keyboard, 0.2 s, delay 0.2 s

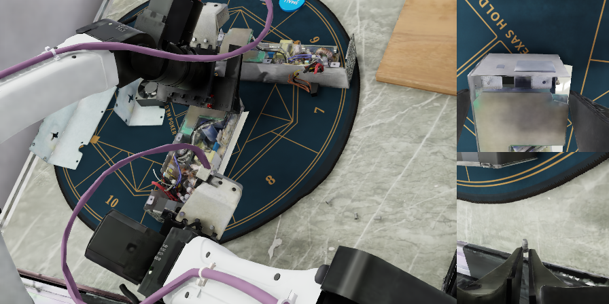R -282 634 205, -28 81 52, 79 50 -35, 5. L -237 648 480, 16 89 42, 93 1 -36, 86. Camera 701, -27 83 48, 95 31 0

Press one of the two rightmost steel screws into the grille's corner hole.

R> d1 f2 w6 x5
